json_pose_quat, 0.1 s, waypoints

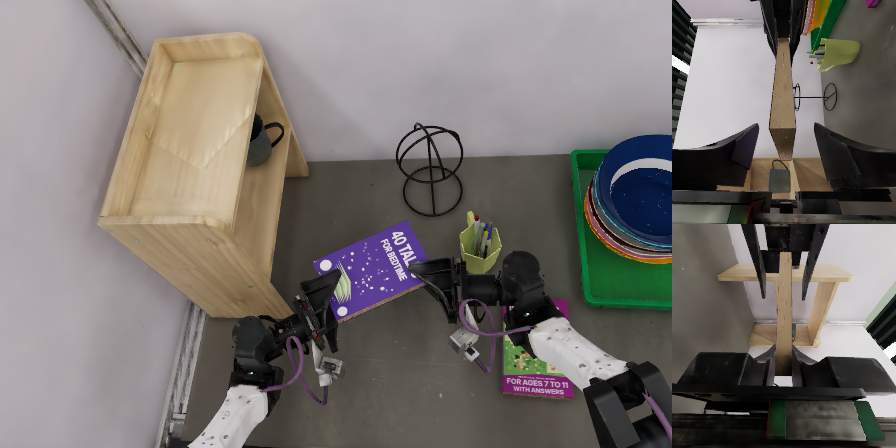R 372 30 243, -4 100 -1, 2 1 100, 20. L 344 167 240, 50 -86 0, -1 -1 -100, 86. Camera 2 -14 1154, 45 19 -87, 9 -98 -17
{"right": {"position": [0.372, 0.030, 0.243], "rotation": [0.023, 0.007, -0.711, -0.703], "gripper": 0.020}, "left": {"position": [0.344, 0.167, 0.240], "rotation": [0.179, -0.190, 0.682, -0.683], "gripper": 0.086}}

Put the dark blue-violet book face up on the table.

{"right": {"rotation": [0.024, 0.005, -0.711, -0.703], "gripper": 0.000}, "left": {"rotation": [0.177, -0.194, 0.680, -0.685], "gripper": 0.082}}
